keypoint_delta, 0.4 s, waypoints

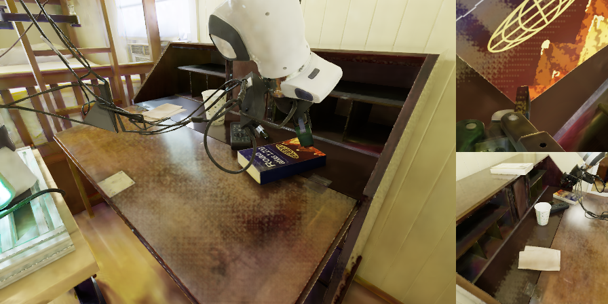R 187 217 493, 43 81 40, 3 -45 89, 60. Camera 286, 0 48 88, 100 0 0

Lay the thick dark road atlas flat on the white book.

R383515445529475542566435491
